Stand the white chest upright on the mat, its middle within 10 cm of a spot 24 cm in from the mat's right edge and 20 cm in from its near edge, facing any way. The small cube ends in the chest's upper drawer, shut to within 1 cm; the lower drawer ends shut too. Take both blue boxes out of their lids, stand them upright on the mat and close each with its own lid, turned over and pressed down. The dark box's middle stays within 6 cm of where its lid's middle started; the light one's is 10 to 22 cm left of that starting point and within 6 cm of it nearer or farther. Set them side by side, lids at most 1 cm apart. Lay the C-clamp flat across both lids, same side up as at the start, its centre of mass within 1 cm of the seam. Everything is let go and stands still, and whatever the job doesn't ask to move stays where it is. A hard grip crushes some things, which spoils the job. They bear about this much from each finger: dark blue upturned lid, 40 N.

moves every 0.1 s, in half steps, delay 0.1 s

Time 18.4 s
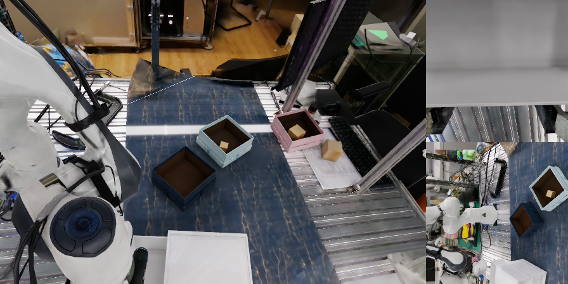C548 R476661281500600500500500400081e407529347

R500498496
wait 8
R501476498
R498454499
R496414507
R499380515
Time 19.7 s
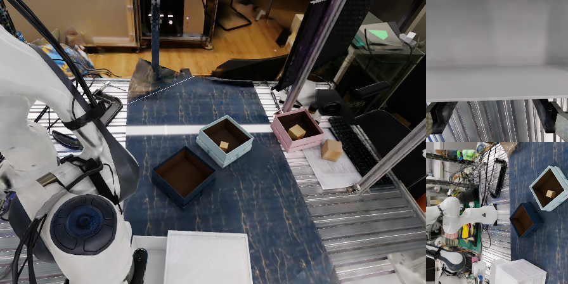C548 R475658279499600499500499400081e404529347

R511378544504502497471
R523392568505504496471
R533432589504504497484
R537468598
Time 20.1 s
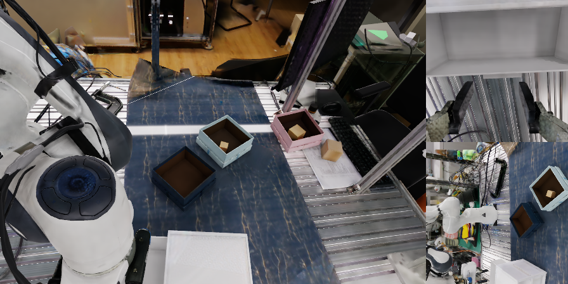C548 R478641284500600499498499400054e391529349

R538494601
R526510581501500503500
R526512584
R531510588504502502500
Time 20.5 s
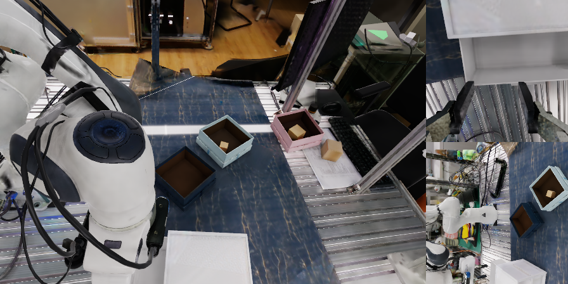C548 R483637295500600499496499400053e387529351

R537508598
R530506585
R530508590507502499500
R532512595507504499500
